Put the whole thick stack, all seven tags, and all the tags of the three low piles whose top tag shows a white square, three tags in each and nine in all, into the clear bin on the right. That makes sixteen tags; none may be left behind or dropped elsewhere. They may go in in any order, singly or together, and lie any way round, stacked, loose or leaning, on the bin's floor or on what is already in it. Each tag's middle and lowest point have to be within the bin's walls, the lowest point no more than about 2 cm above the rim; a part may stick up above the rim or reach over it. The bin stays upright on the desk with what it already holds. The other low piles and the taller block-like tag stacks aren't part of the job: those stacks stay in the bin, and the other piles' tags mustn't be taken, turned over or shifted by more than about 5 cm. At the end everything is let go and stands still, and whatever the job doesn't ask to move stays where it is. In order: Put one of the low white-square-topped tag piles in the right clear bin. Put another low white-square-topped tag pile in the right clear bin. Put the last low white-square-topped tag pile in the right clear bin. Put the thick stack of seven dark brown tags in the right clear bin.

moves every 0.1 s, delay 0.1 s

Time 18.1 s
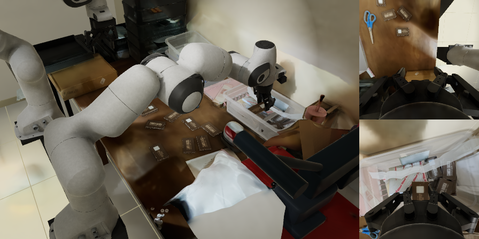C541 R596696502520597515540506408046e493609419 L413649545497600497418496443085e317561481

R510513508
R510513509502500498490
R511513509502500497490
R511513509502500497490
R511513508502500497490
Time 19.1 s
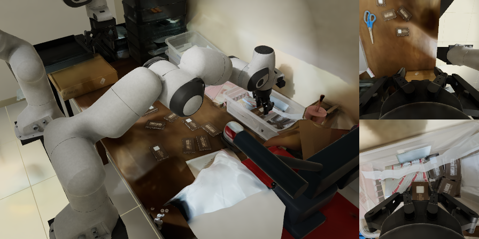C541 R596702503520597514540505408046e494613420 L413649545497600497418496443085e317561481

hold
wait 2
R500500500500500500530
R500500500500500500530
R500500500500500500530
R500500500500500500523
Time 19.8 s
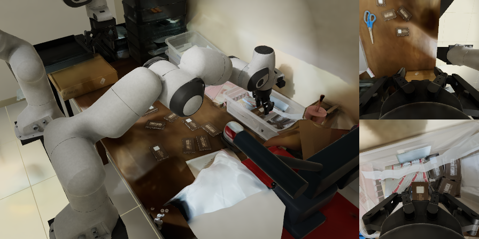C541 R596702503520597514540505408057e494613420 L413649545497600497418496443085e317561481

R500500500500500500514
R500500500500500500506
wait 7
R499488499
R498476498
R489460496501506502500
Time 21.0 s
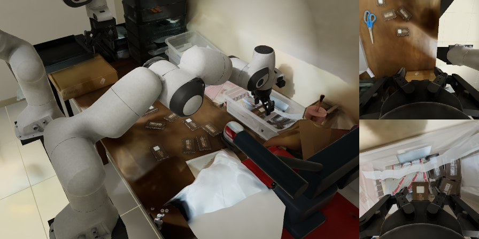C541 R596701503520597514540505408076e494611419 L413649545497600497418496443085e317561481

R481448494501512504500
R468452493501518506500
R457461492501521507500
R457476493501519506500
R452492494502519506500
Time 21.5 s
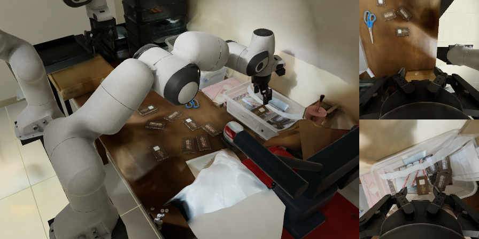C541 R590685502519597513526508404076e489600418 L413649545497600497418496443085e317561481

R450501492502521506500
R456505492502519505500
R457506492502520504500
R456505493502522504500
R462504494502520503500
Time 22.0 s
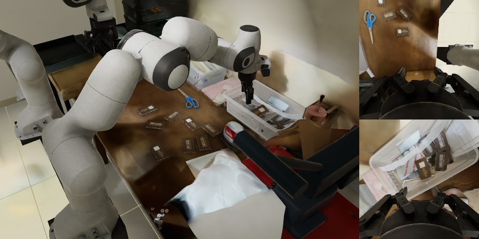C541 R573684501513599509504508400076e482588416 L413649545497600497418496443085e317561481

R459504495502521503500
R458504495503522503500
R463503495503520502500
R461503495503521502500
R459503496502522502500
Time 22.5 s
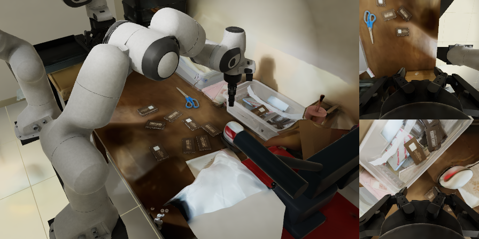C541 R557687501509599506481508402076e475581416 L413649545497600497418496443085e317561481

R464502496502520502500
R461502497502521502500
R460503498503522502500
R465502498503520501500
R462503498503521502500
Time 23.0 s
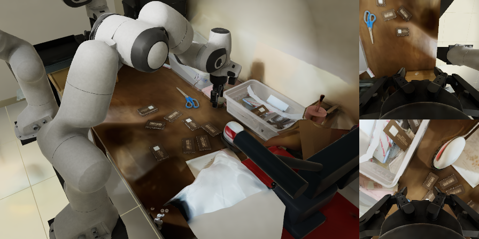C541 R541689499506600503459505409076e468576415 L413649545497600497418496443085e317561481

R460503498502522502500
R466502499502520501500
R465507499502521501500
R464511500502522501500
R469512500502521501500
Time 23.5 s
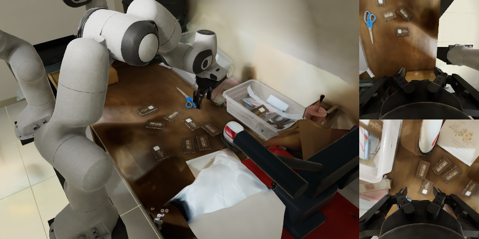C541 R526692498503600500440502420076e462572414 L413649545497600497418496443085e317561481

R473520501502521501500
R478526502502522501500
R483527502502520501500
R491528503502516501500
R498528506503513500500
